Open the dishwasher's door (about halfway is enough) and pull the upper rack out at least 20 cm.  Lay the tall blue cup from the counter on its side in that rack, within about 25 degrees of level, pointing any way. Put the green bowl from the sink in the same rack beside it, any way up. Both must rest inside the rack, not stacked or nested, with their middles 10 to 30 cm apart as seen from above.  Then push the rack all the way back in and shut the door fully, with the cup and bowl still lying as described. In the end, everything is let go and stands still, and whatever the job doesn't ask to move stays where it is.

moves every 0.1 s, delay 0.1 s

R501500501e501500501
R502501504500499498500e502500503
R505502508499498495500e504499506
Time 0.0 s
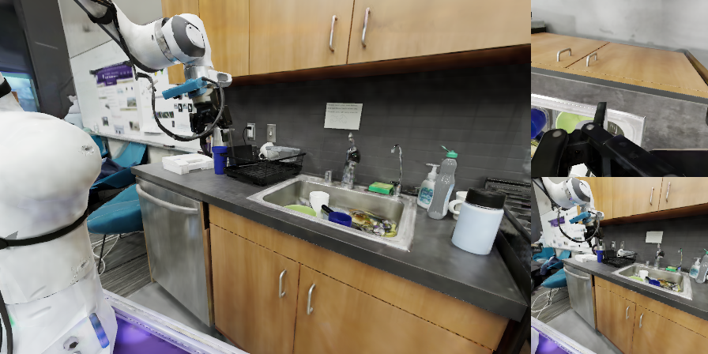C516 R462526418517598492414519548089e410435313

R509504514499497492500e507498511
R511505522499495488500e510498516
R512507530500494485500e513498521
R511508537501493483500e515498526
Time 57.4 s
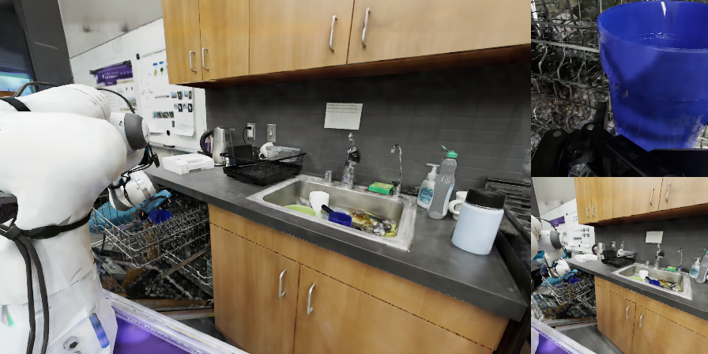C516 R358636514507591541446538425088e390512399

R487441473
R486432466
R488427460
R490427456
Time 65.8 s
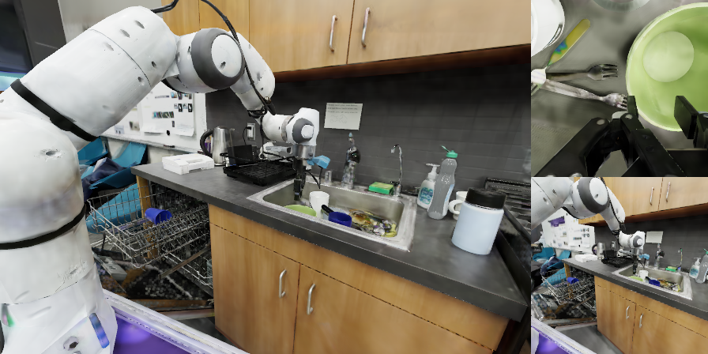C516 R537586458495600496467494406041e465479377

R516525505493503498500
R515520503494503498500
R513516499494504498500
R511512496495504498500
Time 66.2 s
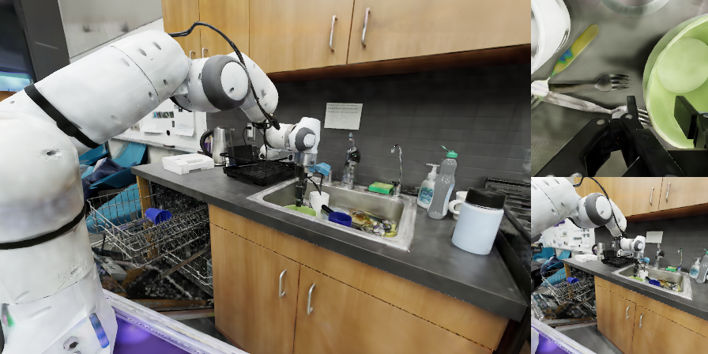C516 R539593461494600494467493406041e467487380

R509509494495504498500
R507508493495503498500
R507507492495503498500
R506507492495503497500
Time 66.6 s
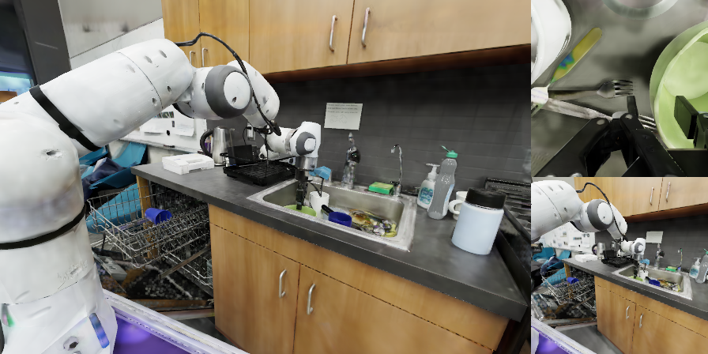C516 R540596461494600494467492406041e468491381

R507506492495503497500
R507504493496503497500
R507502493496503497500
R508501494496504497500
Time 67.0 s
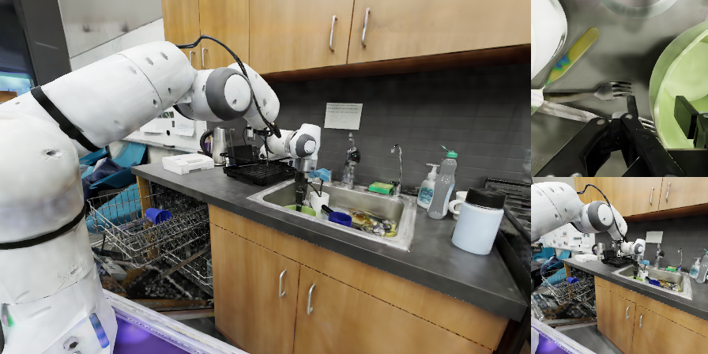C516 R540598461494600493467491406041e468491381

R508500494496503497500
R508500494496503497460
R508500494496503497460
R506500495497503498463
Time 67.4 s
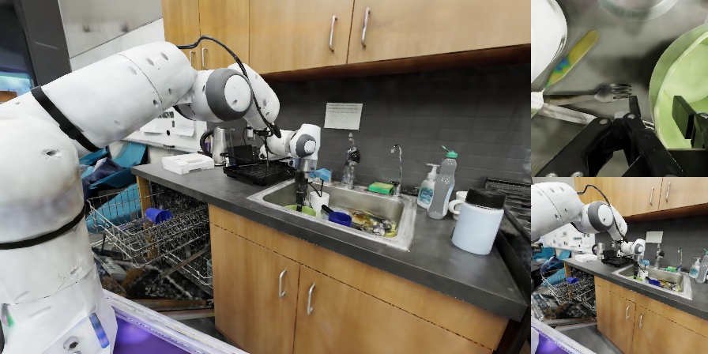C516 R540598460495600492466491406032e468492381

R503500496498502499473
R501500497498501500483
R500499498499501500492
R500501499500500500492
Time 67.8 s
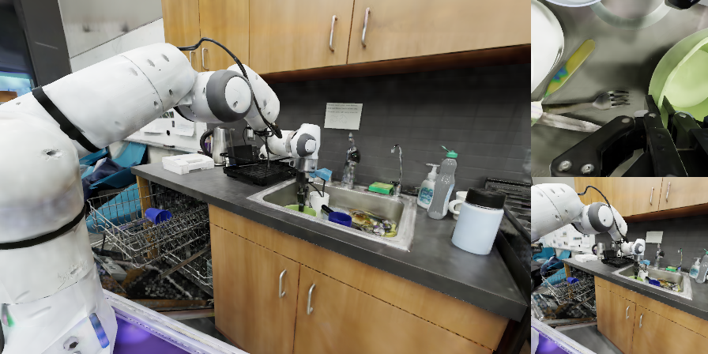C516 R542598459496599490464489407009e468492381

R500502500500500500492
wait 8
R500498500
R500495500
R500483500
R500471500
R500449500501500500492
R499429499502500499493
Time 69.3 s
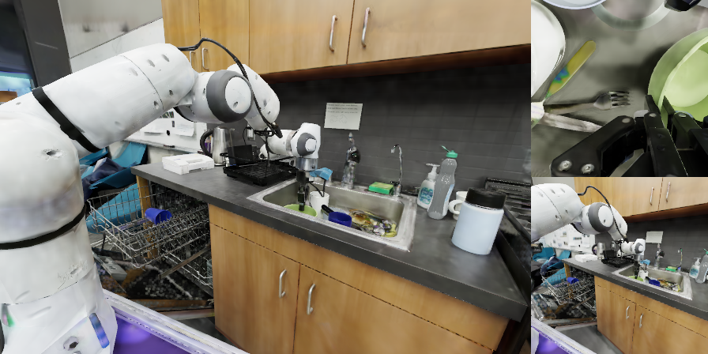C516 R542596460497599490464490407008e468491381

R497413497503500499493
R495427495
R492427492
R482432485501501502493
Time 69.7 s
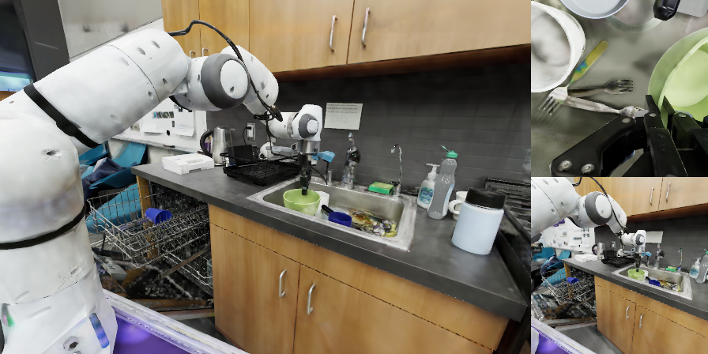C516 R544576462499600493463493407008e466483379

R474429480501502502493
R459431471501505502493
R461447473500505502493
R449451467499507503493
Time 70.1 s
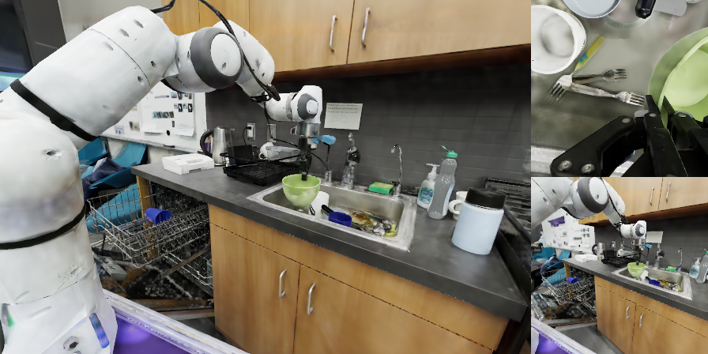C516 R542562460500600494461494408008e463474375

R442453463499508503493
R435450459499509503493
R446459465500507503493
R444456463500507503493
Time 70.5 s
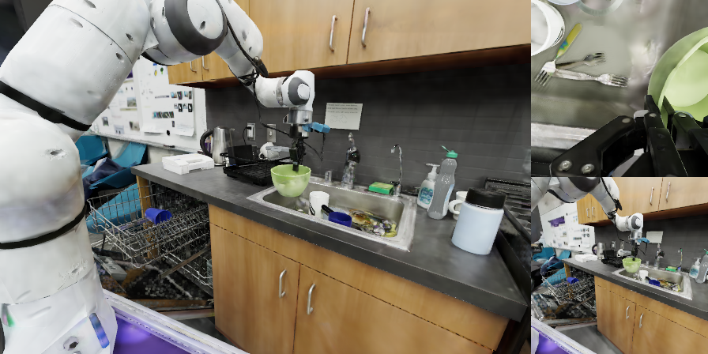C516 R529550453498600492454492411008e454460368

R441455461500508503493
R451464467500507502493
R462473475501505502493
R473483482501502502493
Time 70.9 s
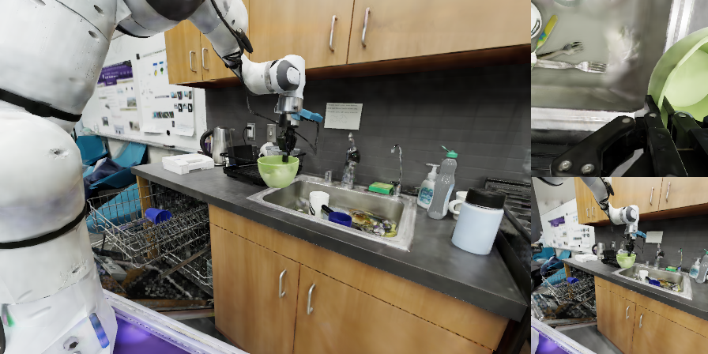C516 R519541447497600491449491414008e448451362

R481490486
R485493490
R487492492
R488491494
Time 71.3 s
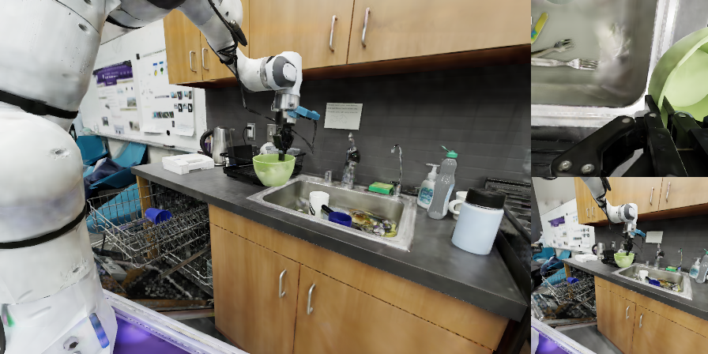C516 R517541444497599490449490415008e445448359

R491491496
R494494498
R497498500
R500501502
